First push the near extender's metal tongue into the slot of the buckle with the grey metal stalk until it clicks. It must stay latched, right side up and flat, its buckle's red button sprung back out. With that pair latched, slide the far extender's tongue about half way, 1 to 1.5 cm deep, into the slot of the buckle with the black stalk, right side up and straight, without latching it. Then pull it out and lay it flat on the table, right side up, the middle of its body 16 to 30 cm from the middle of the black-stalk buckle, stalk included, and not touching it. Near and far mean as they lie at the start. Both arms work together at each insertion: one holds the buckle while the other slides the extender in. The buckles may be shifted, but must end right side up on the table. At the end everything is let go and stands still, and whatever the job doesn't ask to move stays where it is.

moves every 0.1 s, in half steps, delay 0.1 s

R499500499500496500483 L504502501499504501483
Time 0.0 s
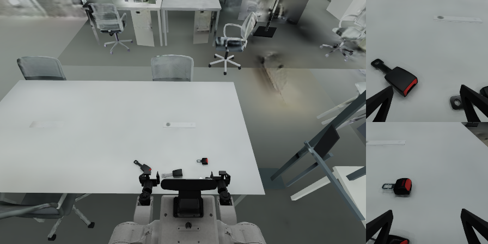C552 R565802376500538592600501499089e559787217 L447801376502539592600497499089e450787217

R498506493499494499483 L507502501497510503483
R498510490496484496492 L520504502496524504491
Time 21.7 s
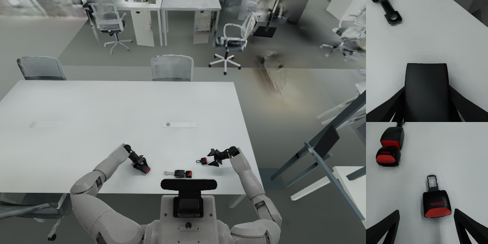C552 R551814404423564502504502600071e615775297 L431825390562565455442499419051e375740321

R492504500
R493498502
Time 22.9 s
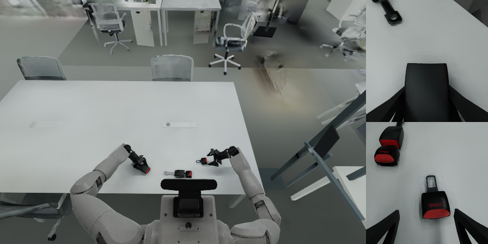C552 R550815404423564500501501600071e614775299 L431825390562565455442499419051e375740321

R488524524503490500500
R482524516503492500500
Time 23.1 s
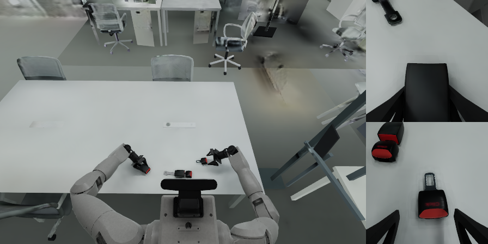C552 R549817407423564498497499600071e612775302 L431825390562565455442499419051e375740321

R482526508501492499500
R486522506500492500500
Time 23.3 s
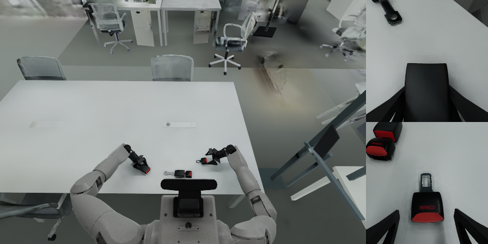C552 R547820408424564496494499600071e610775304 L431825390562565455442499419051e375740321

R493514504
R496506504
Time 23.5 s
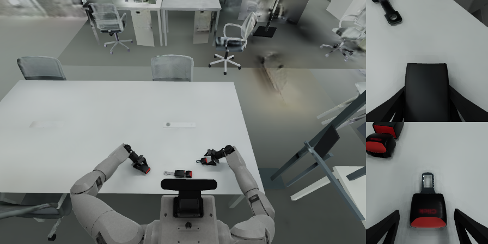C552 R546822408423564494492500600071e609776305 L431825390562565455442499419051e375740321

R496510502
R494512500
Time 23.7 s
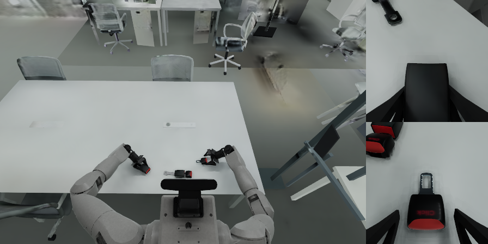C552 R546823408424564494492499600071e608776305 L431825390562565455442499419051e375740321

R490514499
R492510500
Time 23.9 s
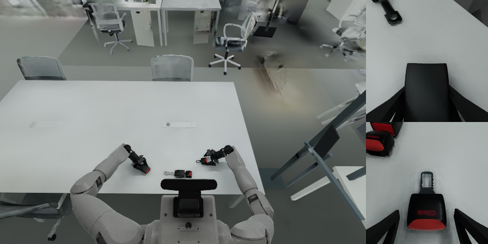C552 R546824408424564494492500600071e608776305 L431825390562565455442499419051e375740321

R494508500
R499506501
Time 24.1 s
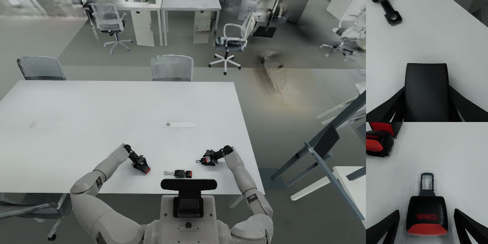C552 R544825408424564494492500600071e607776305 L431825390562565455442499419051e375740321

R499506501
R499506501
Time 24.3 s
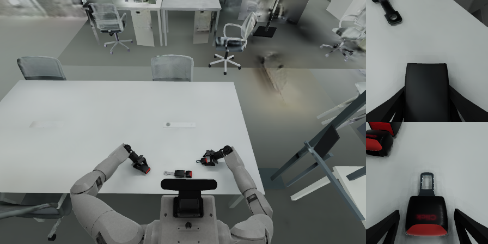C552 R545825408424564494492500600071e607776305 L431825390562565455442499419051e375740321

R497502500500500500464
R499500501500502500464
